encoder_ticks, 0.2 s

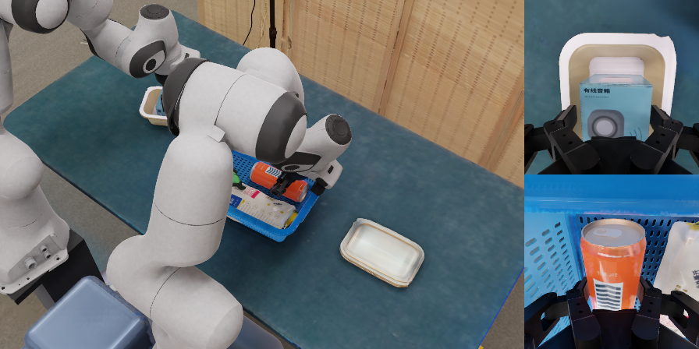R joints 1 22 8 -135 52 151 -2, 487 -120 40, 1 44 -90, -99 -14 -7, 54. L joints 0 18 2 -137 3 160 15, 520 276 61, 8 3 -100, -86 -50 -8, 85. Camera -243 -624 1204, 49 38 -79, 61 -79 0
2061,2298,2144,513,2639,3767,2021,54,2052,2258,2073,491,2079,3865,2215,85

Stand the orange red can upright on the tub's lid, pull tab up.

2061,2298,2144,513,2639,3767,2021,14,2051,2246,2072,490,2079,3853,2214,85
